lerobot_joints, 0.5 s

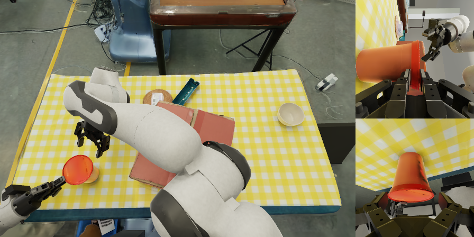R joints 30 53 16 -69 32 100 14, 417 315 149, -66 35 -67, -49 -87 2, 85. L joints 63 36 6 -135 -60 82 38, 306 418 114, 58 -81 1, -1 1 100, 16. Camera 228 -34 876, 40 0 -91, -1 -100 -1
{"right_j1.pos": 29.9, "right_j2.pos": 53.2, "right_j3.pos": 15.6, "right_j4.pos": -68.9, "right_j5.pos": 32.1, "right_j6.pos": 99.6, "right_j7.pos": 14.3, "right_grip.pos": 100, "left_j1.pos": 62.6, "left_j2.pos": 35.7, "left_j3.pos": 5.6, "left_j4.pos": -134.6, "left_j5.pos": -59.7, "left_j6.pos": 81.5, "left_j7.pos": 38.3, "left_grip.pos": 19}

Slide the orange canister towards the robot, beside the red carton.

{"right_j1.pos": 31.2, "right_j2.pos": 58.4, "right_j3.pos": 15.8, "right_j4.pos": -68.5, "right_j5.pos": 32.2, "right_j6.pos": 104.6, "right_j7.pos": 11.1, "right_grip.pos": 100, "left_j1.pos": 62.7, "left_j2.pos": 35.7, "left_j3.pos": 5.6, "left_j4.pos": -134.6, "left_j5.pos": -59.6, "left_j6.pos": 81.5, "left_j7.pos": 38.3, "left_grip.pos": 0}
